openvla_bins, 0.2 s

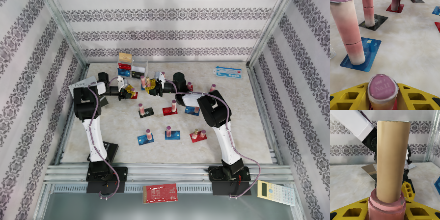R -97 -126 989, -100 -7 6, 9 -87 49, 23. L -197 -115 1120, 91 -3 42, 26 82 -51, 24. Camera 957, -2 -50 -87

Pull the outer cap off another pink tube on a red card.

128 128 128 128 128 128 0 128 128 128 130 129 127 0
